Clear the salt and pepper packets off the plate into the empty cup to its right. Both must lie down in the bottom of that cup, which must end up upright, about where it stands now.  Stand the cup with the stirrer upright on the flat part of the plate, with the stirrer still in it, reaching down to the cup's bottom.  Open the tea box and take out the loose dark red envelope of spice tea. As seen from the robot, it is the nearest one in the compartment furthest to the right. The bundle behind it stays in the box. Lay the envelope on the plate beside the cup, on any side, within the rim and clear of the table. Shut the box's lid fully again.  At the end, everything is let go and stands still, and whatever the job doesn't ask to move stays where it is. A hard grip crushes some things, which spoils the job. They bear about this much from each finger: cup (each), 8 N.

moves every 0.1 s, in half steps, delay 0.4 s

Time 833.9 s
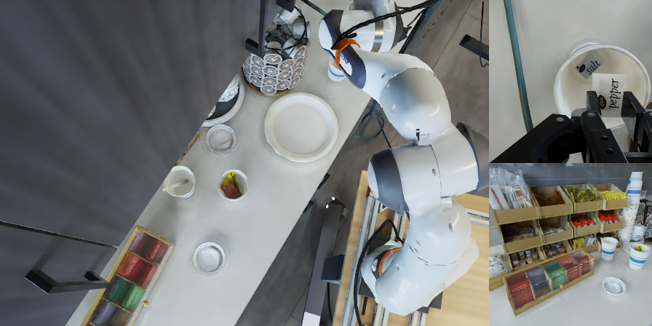C576 R572815408500600499417499444025e581705297

R499546518
R499540518
R499536518
R499530518
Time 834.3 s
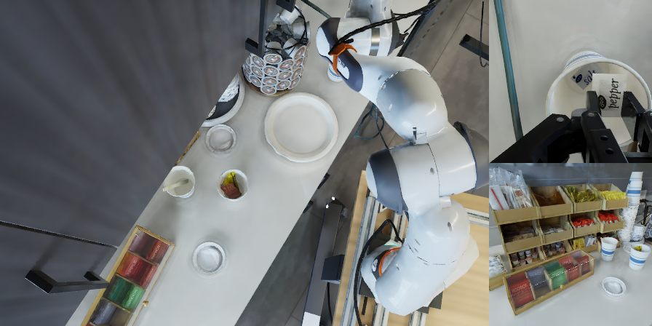C576 R572820406500600499417500444025e581705298

R499530520
R499530520
R499530518
R499526518
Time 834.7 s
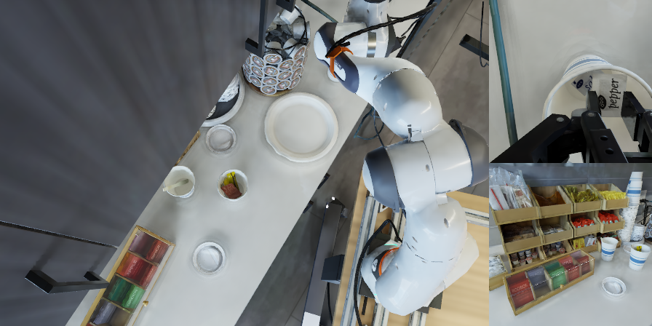C576 R572824406501600499417500444025e580707299

R499522518
R499518518
R499514518
R501514519503500503514
